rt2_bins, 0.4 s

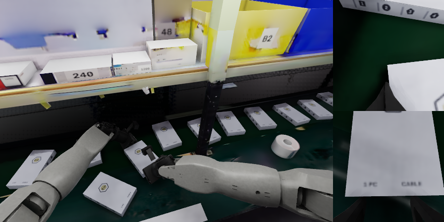R 573 125 42, 44 33 -83, 61 -79 1, 55. L 753 229 22, 31 -57 -76, -85 -53 4, 0. Base. Camera 156 59 717, 78 1 -62, 1 -100 0

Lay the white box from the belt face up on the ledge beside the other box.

0 98 114 128 128 128 119 97 100 109 128 129 128 121 255 128 128 128
